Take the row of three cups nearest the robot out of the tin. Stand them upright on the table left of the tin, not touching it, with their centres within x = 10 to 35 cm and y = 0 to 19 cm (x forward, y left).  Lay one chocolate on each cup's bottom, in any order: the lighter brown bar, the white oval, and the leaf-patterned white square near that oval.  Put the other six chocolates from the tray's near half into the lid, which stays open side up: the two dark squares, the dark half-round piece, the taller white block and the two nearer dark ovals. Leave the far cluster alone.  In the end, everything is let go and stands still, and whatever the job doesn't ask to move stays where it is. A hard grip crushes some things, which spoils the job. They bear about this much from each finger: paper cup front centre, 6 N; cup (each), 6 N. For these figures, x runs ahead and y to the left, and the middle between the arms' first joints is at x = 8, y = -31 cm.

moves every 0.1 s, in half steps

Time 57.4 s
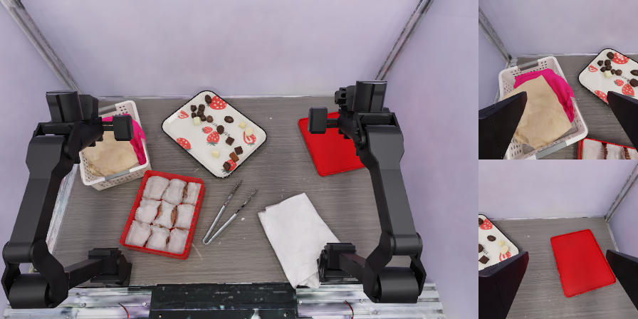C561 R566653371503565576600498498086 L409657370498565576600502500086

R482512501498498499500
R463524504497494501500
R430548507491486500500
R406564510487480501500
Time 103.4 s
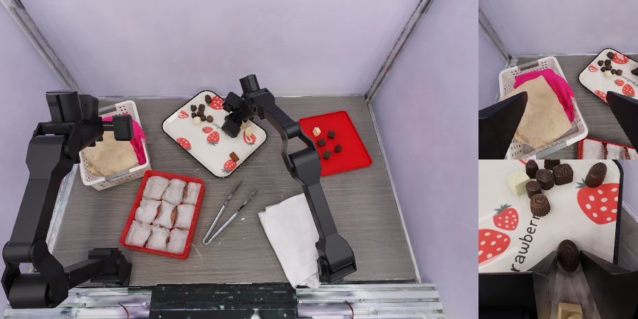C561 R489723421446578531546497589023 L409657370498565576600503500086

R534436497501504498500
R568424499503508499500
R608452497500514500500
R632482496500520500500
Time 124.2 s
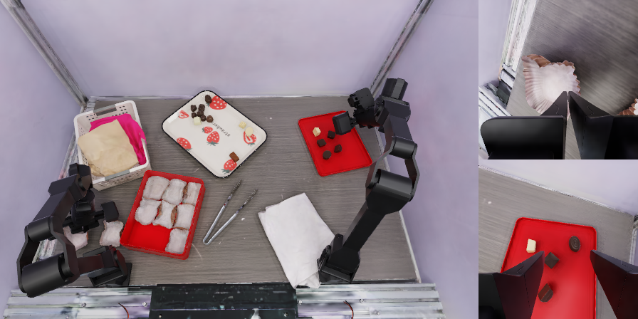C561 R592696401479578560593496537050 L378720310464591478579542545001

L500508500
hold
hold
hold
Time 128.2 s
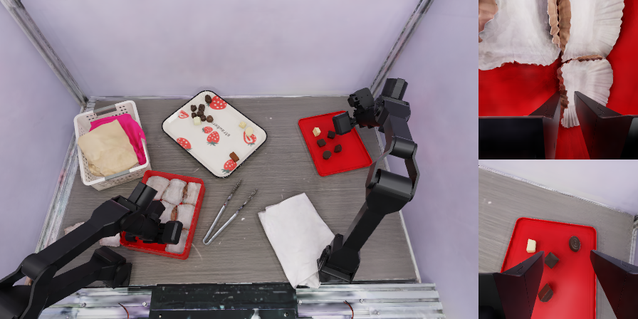C561 R592696401479578560593496537050 L446722304544589493588455486015

hold
hold
hold
L498500499500500500490
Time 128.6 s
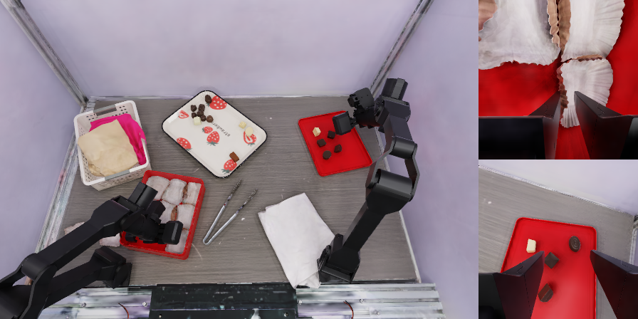C561 R592696401479578560593496537050 L446722304544589493588455486010

L500498500500500500490
hold
hold
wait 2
L497488501
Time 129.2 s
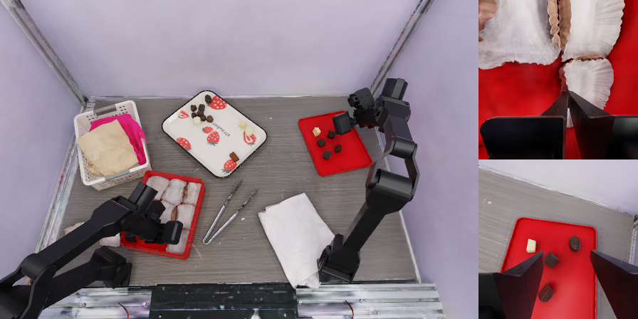C561 R592696401479578560593496537050 L446721304544589493588455486001

L497478503
L493454506
L491438505
L491430505
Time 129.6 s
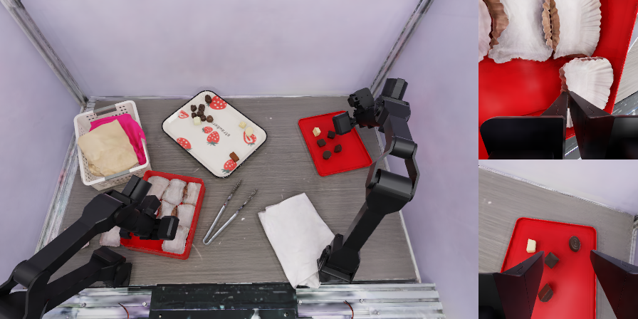C561 R592696401479578560593496537050 L445712305544589493588455486001

L490432502
L496460505
L499486502
hold
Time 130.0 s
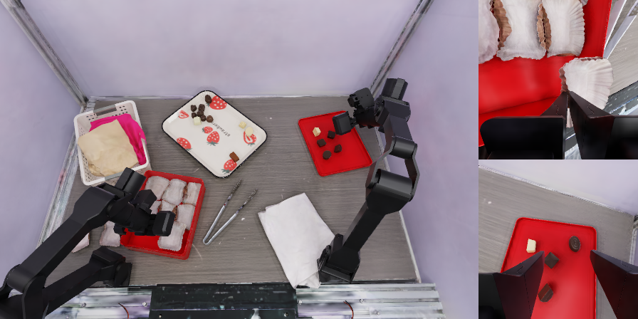C561 R592696401479578560593496537050 L444705306544589493588455486001

hold
hold
L490492502501500503500
L482482505
L455484518501494503500
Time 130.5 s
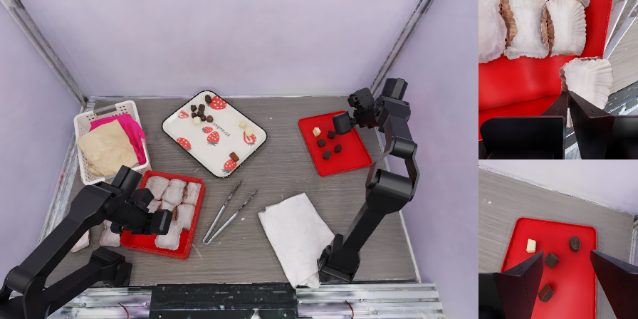C561 R592696401479578560593496537050 L441703307543590494589456487001

L430490531501490503500
L404496539499480502500
L394498543501474498500
L389500545501468498500
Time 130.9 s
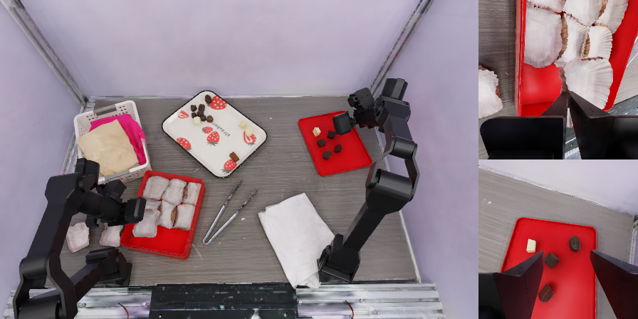C561 R592696401479578560593496537050 L422702314544590500590456500001

L391502546500466500500
L389500545499464502500
L389500545501464503500
L389504545501466503500
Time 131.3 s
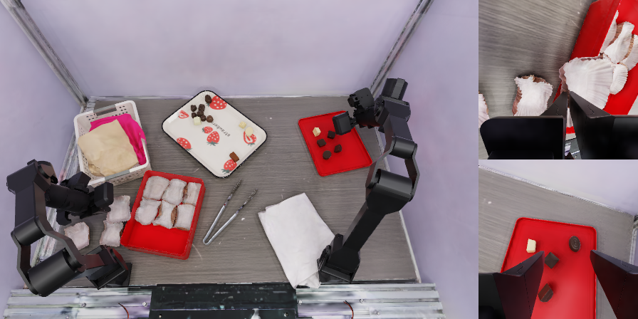C561 R592696401479578560593496537050 L400702323543590511587456522001

L389510545499466502500
L411538535499472502500
L433562528499478502500
L468566514500486500500
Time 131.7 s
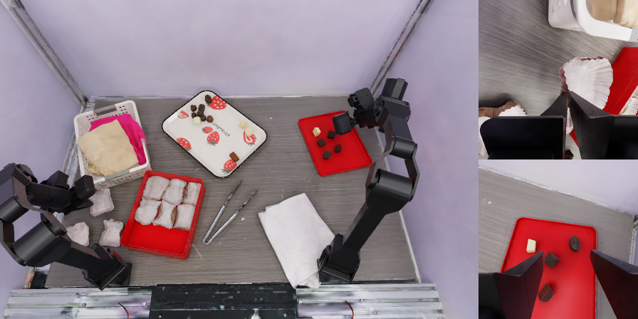C561 R592696401479578560593496537050 L384711330539590518582457538001

L484558506500492500500
L497544501
L500532500
L500520500
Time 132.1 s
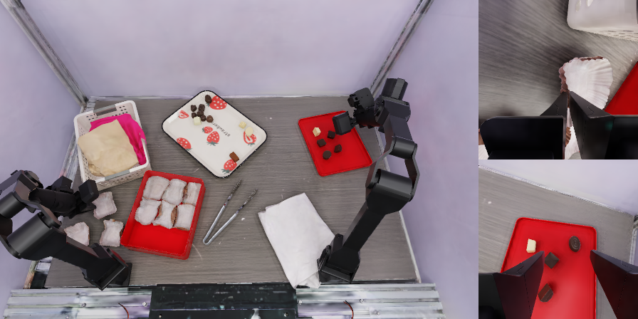C561 R592696401479578560593496537050 L383719330539590519581457540001

L500516500
L500508500
L500504500
hold
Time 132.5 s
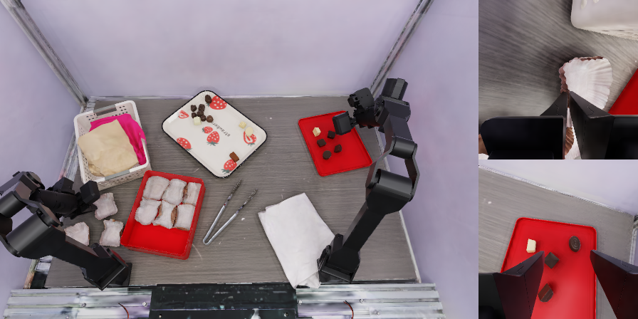C561 R592696401479578560593496537050 L383721330539590518581457540001

hold
L500500500500500500513
L500500500500500500513
L500500500500500500507
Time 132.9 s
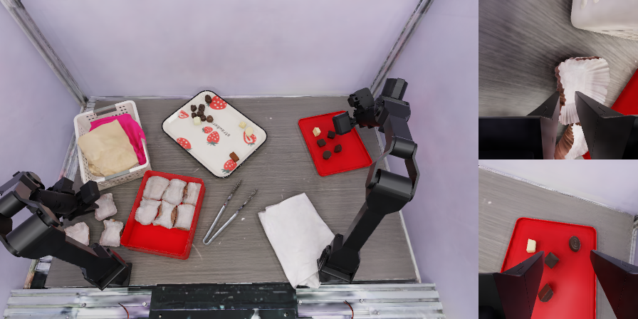C561 R592696401479578560593496537050 L383721330539590518581457540016

hold
hold
hold
L500480500500500500527
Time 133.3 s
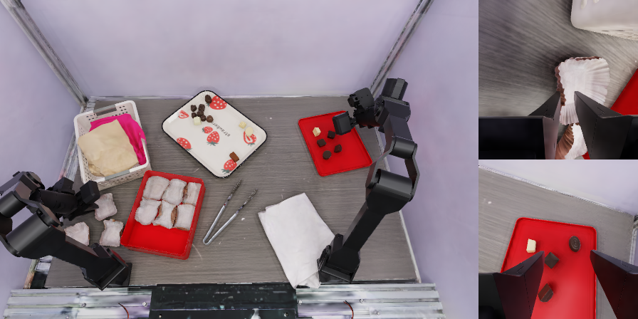C561 R592696401479578560593496537050 L383720330539590519581457540021

L500460500500500500527
L527430514503502503515
L553414528504504506500
L585426546507508509500
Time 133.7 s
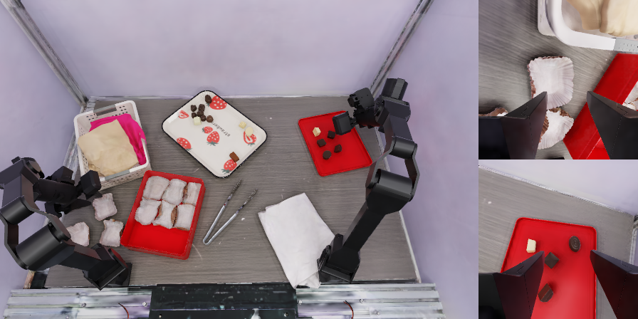C561 R592696401479578560593496537050 L390707334536591519583459537042

L605446554510510513500
L615464561513512515500
L617474562513512515500
L619482563515512515500
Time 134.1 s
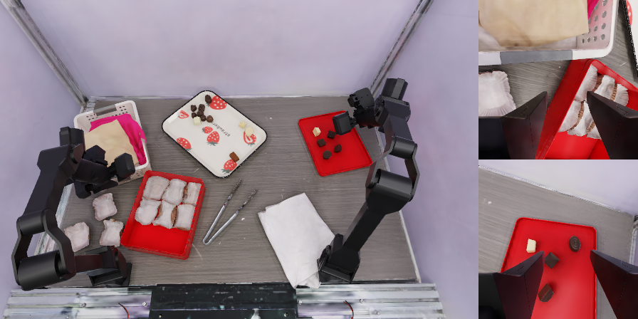C561 R592696401479578560593496537050 L413700346529593524590465527042

L621486563516512518500
L620490565521512518500
L617494566521512518500
L617496566521512518500
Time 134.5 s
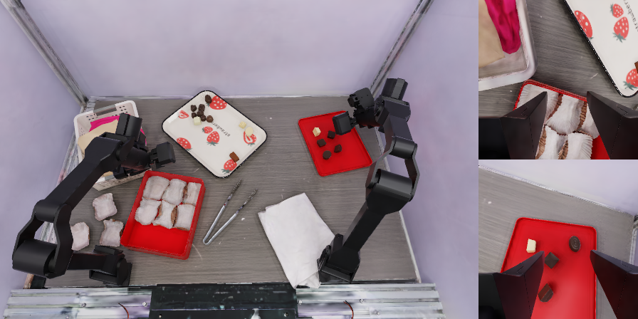C561 R592696401479578560593496537050 L437698359520592534596474514042

L619496567522512518500
L619496567523512517500
L620496565524512515500
L620500565523512512500
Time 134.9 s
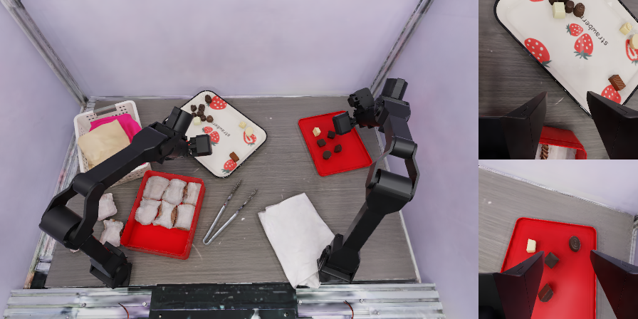C561 R592696401479578560593496537050 L461699372513587547599484502042

L620502565523510512500
L619506567521508511500
L619510567522508510500
L618522564519508506500
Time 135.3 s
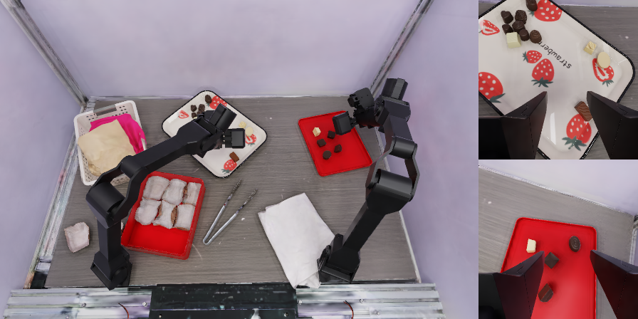C561 R592696401479578560593496537050 L486701385510580559599492494042

L618526564517506505500
L605536561515504506500
L595542558513504506500
L562538542507502503500
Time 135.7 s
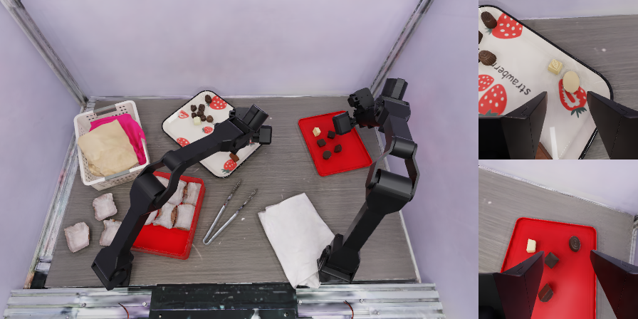C561 R592696401479578560593496537050 L505710397510575566599496490042

L535532530
L513518515
L504504506
hold
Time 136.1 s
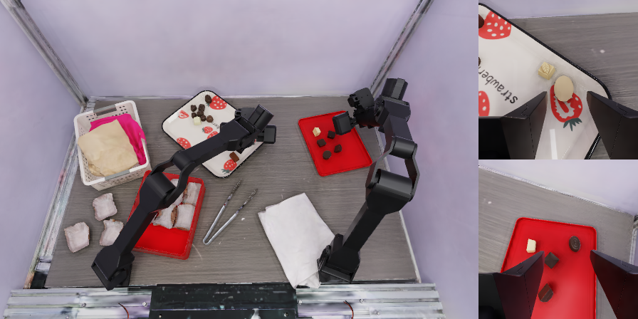C561 R592696401479578560593496537050 L508713400509575566599497490042

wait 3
L499514506502506501500
L498528514502510501500
L499538517500510500500
L503538519500510500500
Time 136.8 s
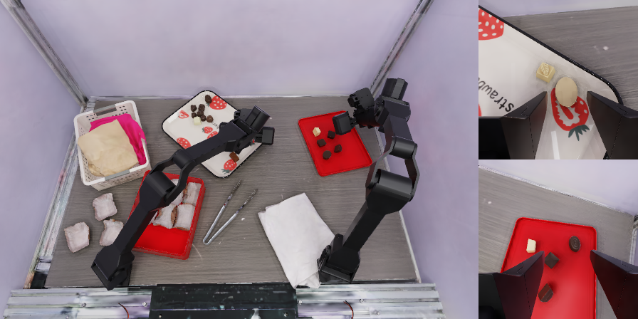C561 R592696401479578560593496537050 L508718403513574566599497484042

L504530515
L502524512
L503516508
L503510508
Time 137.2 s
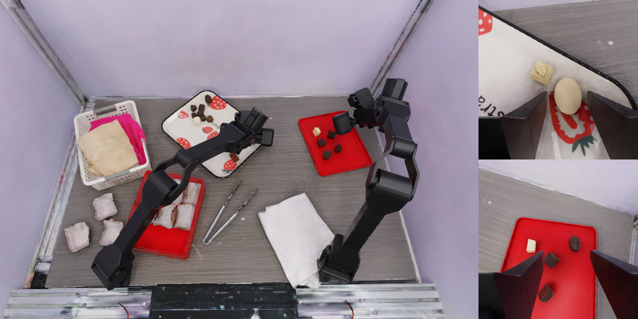C561 R592696401479578560593496537050 L508723405514574566598497482042

L503506503
hold
hold
hold
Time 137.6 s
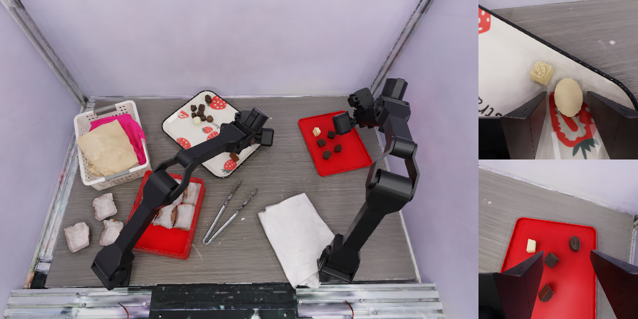C561 R592696401479578560593496537050 L509723405514574566598497482042

L500498500500500500474
L498502499498498499474
L500502500500500500489
L500500500500500500493
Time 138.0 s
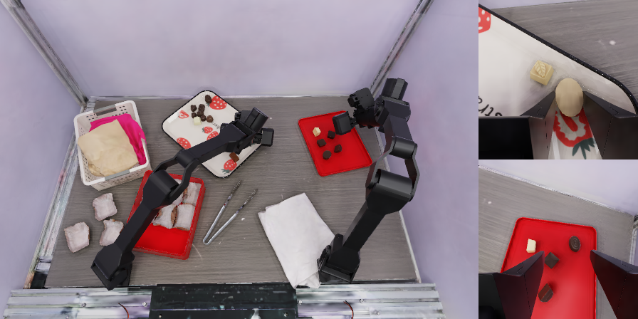C561 R592696401479578560593496537050 L509723405514574566598497483024

L500500500500500500493
L500500500500500500493
hold
hold
L501478498
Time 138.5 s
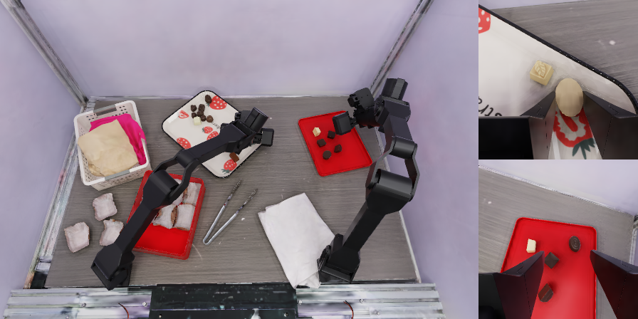C561 R592696401479578560593496537050 L508723405514574565598497482024

L499456497
L469426482498496499490
L440408463498494499490
L407424442496490500490
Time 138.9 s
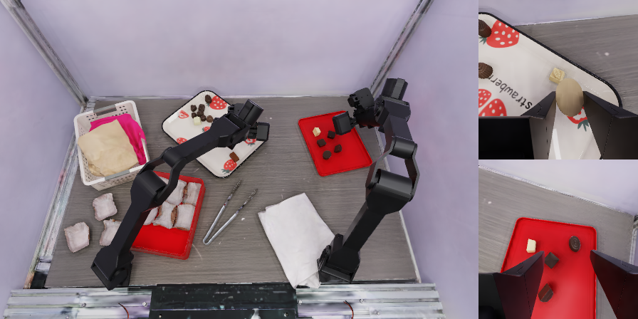C561 R592696401479578560593496537050 L501708400512575565599497485024

L392442431493488501504
L380466424491484500500
L376476424491482500500
L375488422491480500500
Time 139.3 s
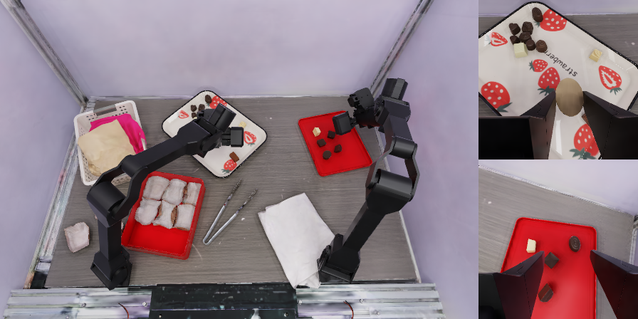C561 R592696401479578560593496537050 L478700385505579562600496496024

L376492420491480500490
L375498422489480500490
L375500422489480500504
L375504422489478500500
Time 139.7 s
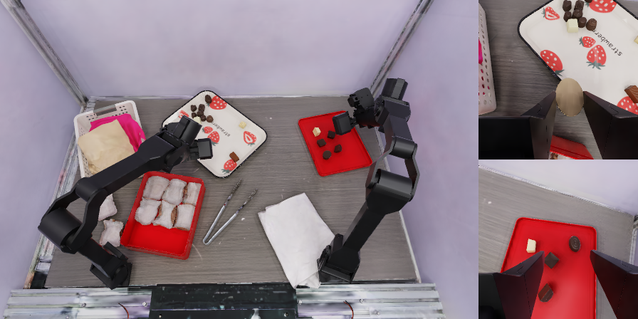C561 R592696401479578560593496537050 L452698369497583556599496511024

L376504420489478500500
L376506420490478498500
L376508420490478498490
L377512422490480498490
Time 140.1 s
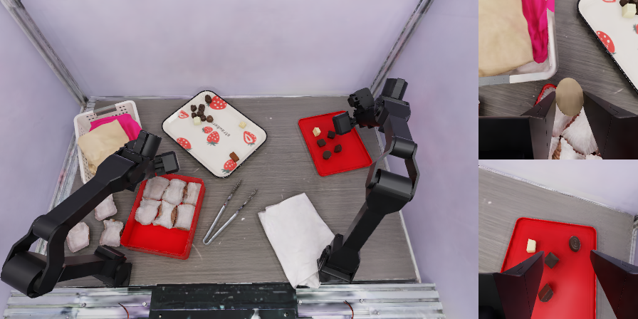C561 R592696401479578560593496537050 L427699353489586550596496527024

L377514422490482498504
L377520422493484497500
L377528421493484497500
L388540427494488498500
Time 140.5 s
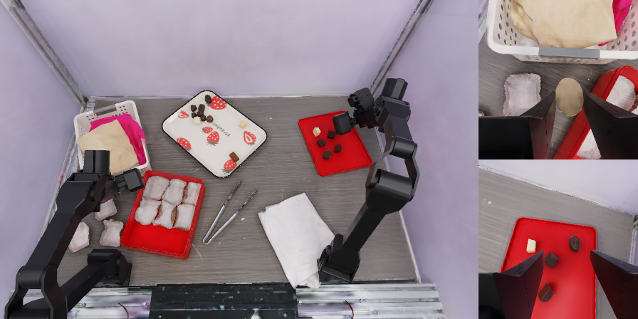C561 R592696401479578560593496537050 L402703337486589543592496539024

L396548433496492500490
L432548455498494499490
L464542478500496500504
L488526493
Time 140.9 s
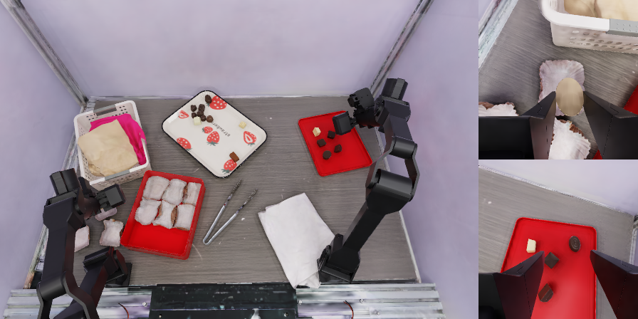C561 R592696401479578560593496537050 L390711329485590541590495543024

L494508498
L500500500500502500490
hold
L500500500500500500504
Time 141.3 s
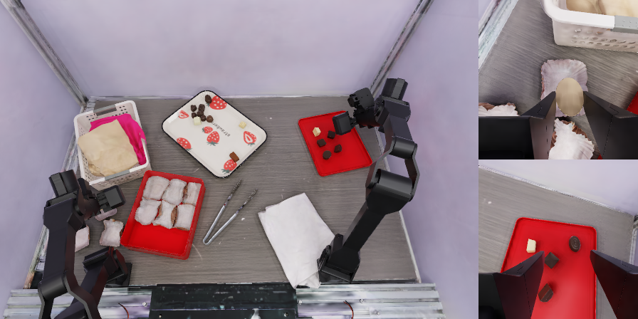C561 R592696401479578560593496537050 L390712329485590542591495542024

hold
L497512507
L494524513500502500490
L494532513
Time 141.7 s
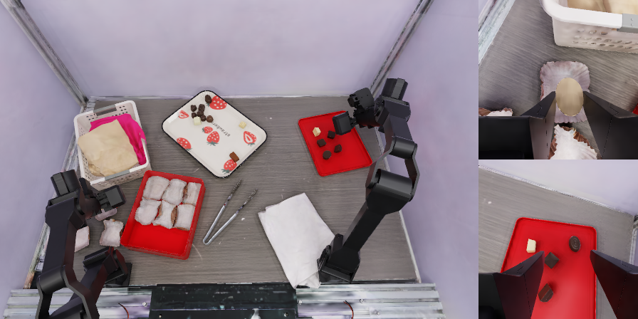C561 R592696401479578560593496537050 L389715331486590541591495542024

L495534511500502500504
L497530507
L498526504
L500520500498500499490
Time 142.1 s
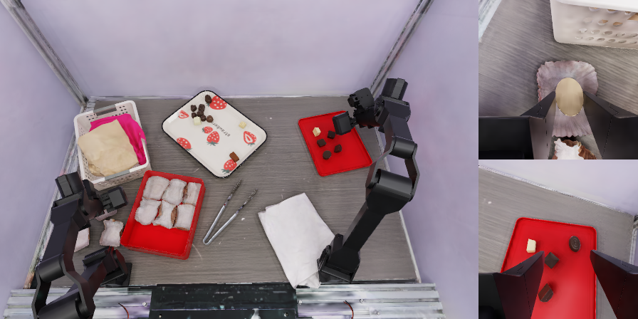C561 R592696401479578560593496537050 L389721332486590541591495541024

L500514500
L498506499500498500504
hold
hold
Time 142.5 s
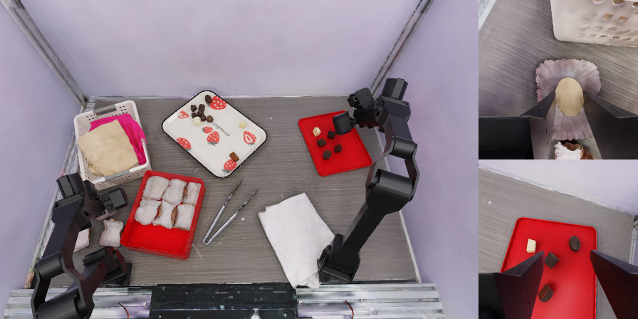C561 R592696401479578560593496537050 L389722332486590541591495541024

L499500502500500500490
hold
L500500500500500500504
hold
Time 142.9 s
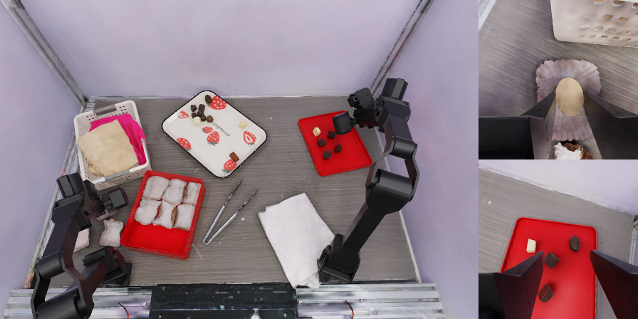C561 R592696401479578560593496537050 L389722332486590541591495541024

hold
hold
L500500500500500500490
hold
L500500500500500500504
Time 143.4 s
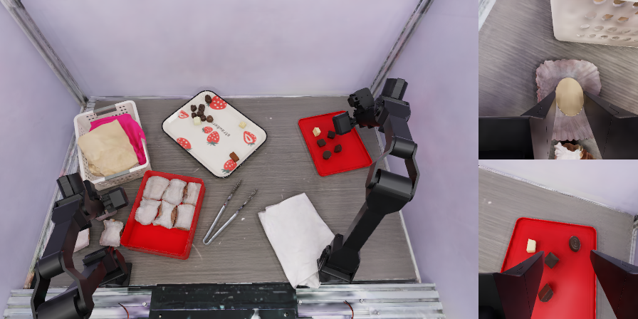C561 R592696401479578560593496537050 L389722332486590541591495541024

L500498500500500500514
L500496500500500500510
hold
L499498502502500501495
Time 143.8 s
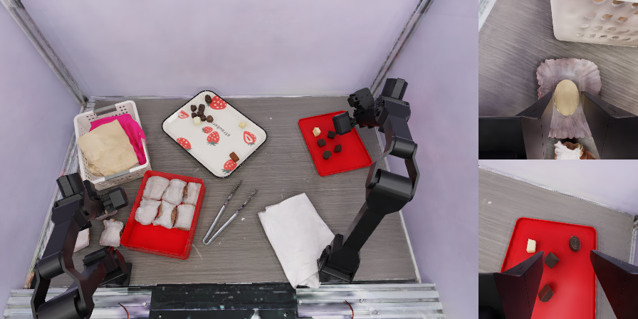C561 R592696401479578560593496537050 L389722332486590541591495541031

hold
hold
hold
hold
L500478500
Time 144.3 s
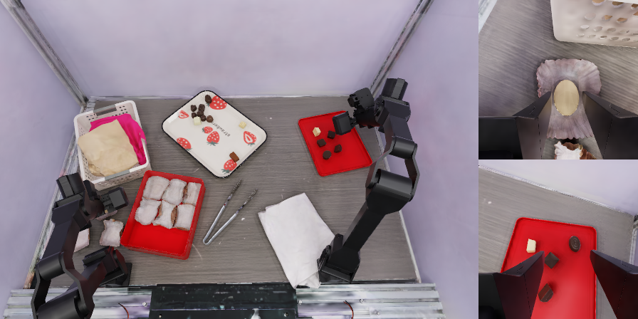C561 R592696401479578560593496537050 L389721332486590542591495541033

L500456500
L524422519502506501500
L547402531501512503500
L579412554503518503500
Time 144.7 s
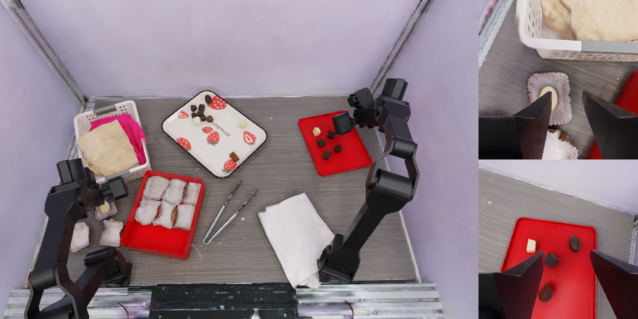C561 R592696401479578560593496537050 L395706337488590543593496535033

L598432566504522502500
L614454578506526501500
L614466578507528503500
L616480579507532503500
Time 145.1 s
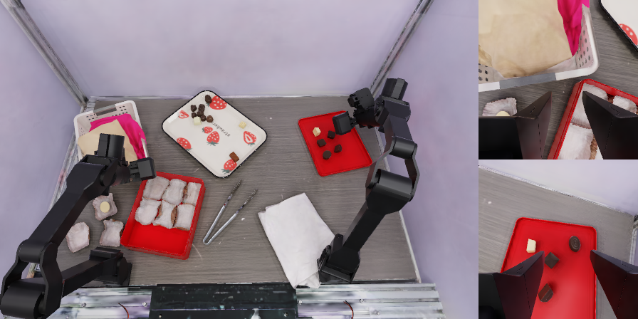C561 R592696401479578560593496537050 L418697352495588548598497517033

L617484581507534503500
L619490582508536501500
L620494580510538502500
L619496582510538502500
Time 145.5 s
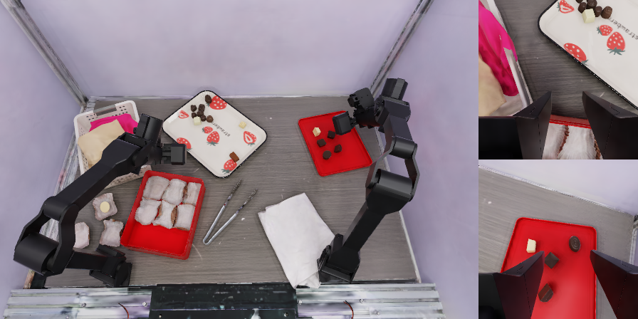C561 R592696401479578560593496537050 L441696369506585553600498492033

L622496581508540501500
L619498582509538500500
L620502580509538500500
L620508580510534498500
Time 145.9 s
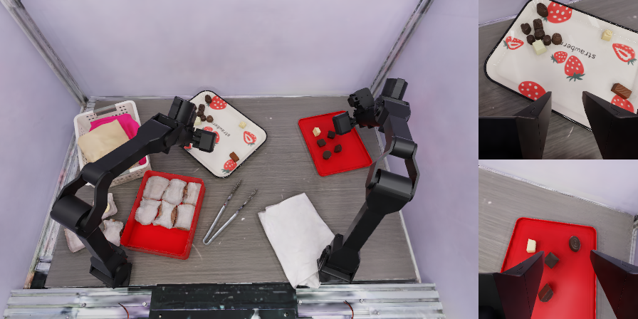C561 R592696401479578560593496537050 L465697385520582554594499466033

L618514580509534500500
L616526579507532499500
L613540577507528499500
L604550571505522498500
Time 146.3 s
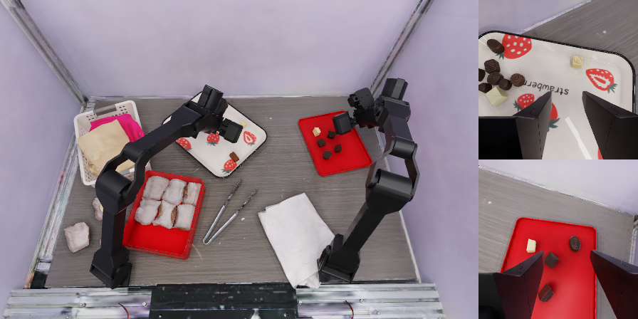C561 R592696401479578560593496537050 L488704401532579552585500448033

L595556567505518498500
L566546548503512499500
L538536532503506499500
L514520513
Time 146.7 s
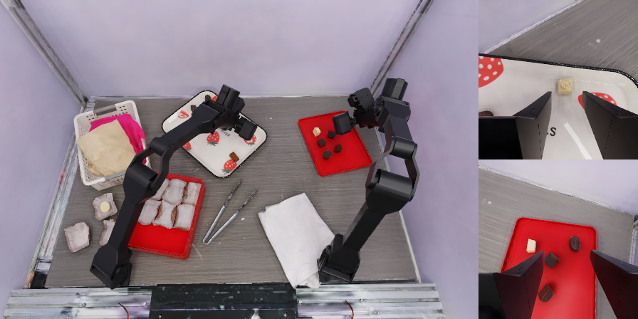C561 R592696401479578560593496537050 L499713409536578551581500442033

L505506504
hold
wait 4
L504516506
L509526510
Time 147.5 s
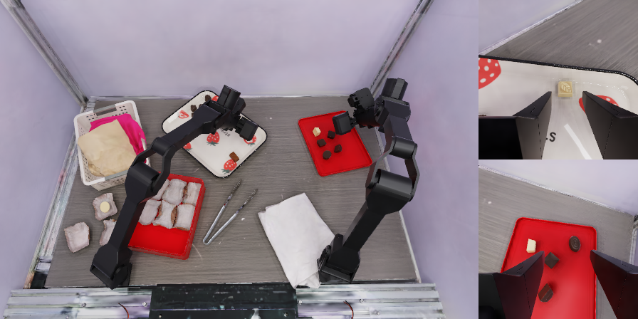C561 R592696401479578560593496537050 L500715410537578551581500442033

L510534513
L512536512
L510528511
L507520509
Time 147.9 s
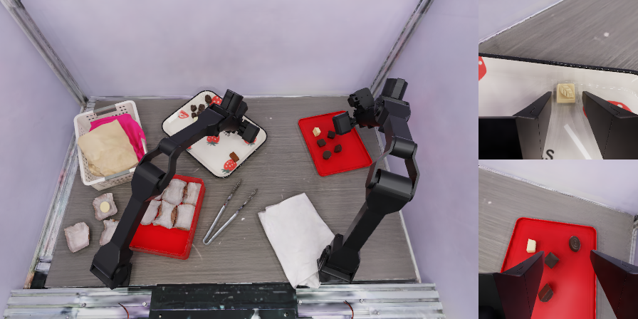C561 R592696401479578560593496537050 L502722412537578551581500441033

L503516508
L505512504
L504506502
hold
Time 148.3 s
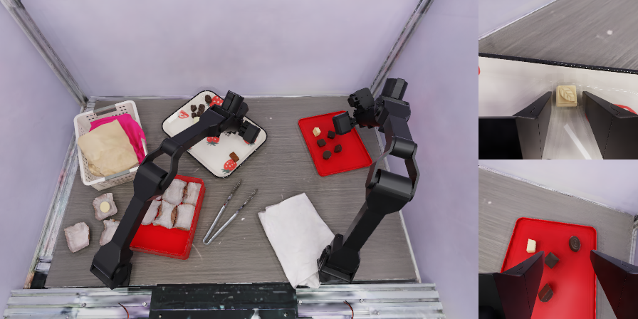C561 R592696401479578560593496537050 L503723413537578551581500441033

hold
hold
hold
L500502500500500500478
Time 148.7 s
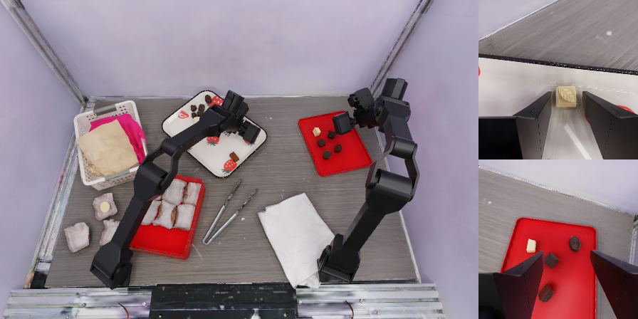C561 R592696401479578560593496537050 L503723413537578551581500441027

L500502500500500500478
L498502499500500500491
L500502500500500500494
L500502500500500500494
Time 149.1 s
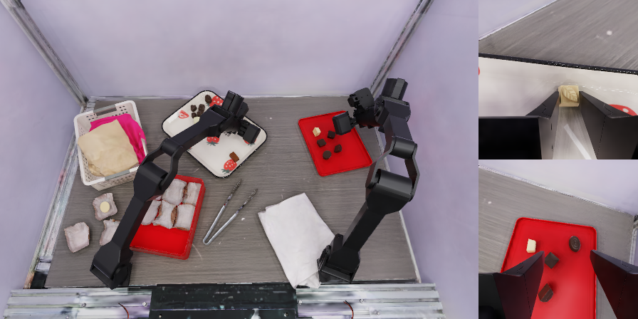C561 R592696401479578560593496537050 L503724413537578551581500441018

L499498502500500500494
L500500500500500500504
hold
hold
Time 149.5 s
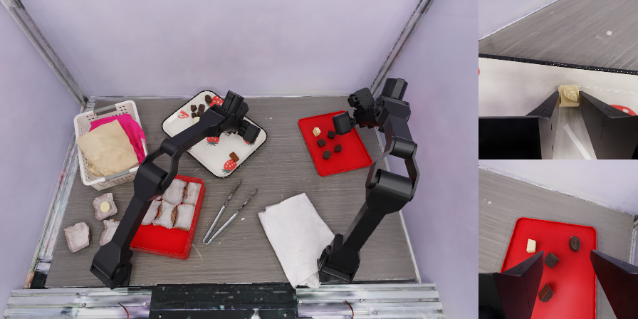C561 R592696401479578560593496537050 L503724413537578551581500441018

hold
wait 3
L498480499
L498460499
L479430478497498501500
